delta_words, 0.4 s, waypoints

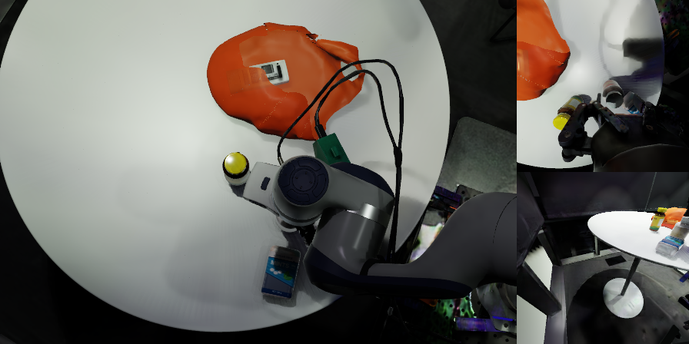R 62 1395 179, 1 100 0, 41 0 -91, 74. Camera 1494, 0 98 18, 100 0 0

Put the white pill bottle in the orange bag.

R left 7 down 6 away 2 tipleft 1 close 54
